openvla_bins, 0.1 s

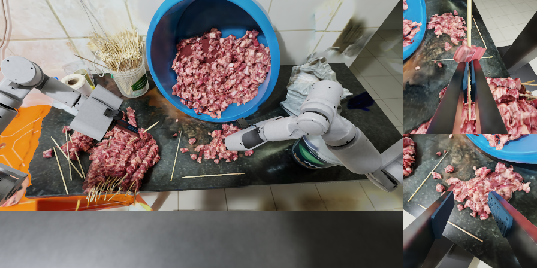R 104 15 675, -37 11 92, 85 -35 38, 44. L -217 -3 656, 74 47 48, -17 82 -54, 2. Base. Head 0 56. Camera 710, 0 -56 -83

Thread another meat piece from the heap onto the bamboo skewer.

146 131 140 123 141 132 121 128 128 128 128 128 128 0 128 128 128 128 128
